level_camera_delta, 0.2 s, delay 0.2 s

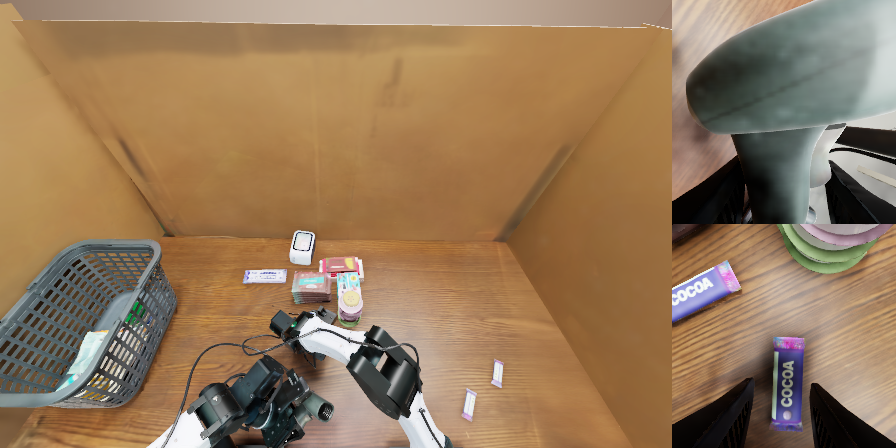R -45 871 338, 21 91 35, 87 -1 -50, 39. L -90 795 116, 57 82 -4, 54 -41 -73, 49. Camera 913, 1 71 71, 100 -1 0

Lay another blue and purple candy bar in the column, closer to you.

R498476500486444484511 L500500500500500500493
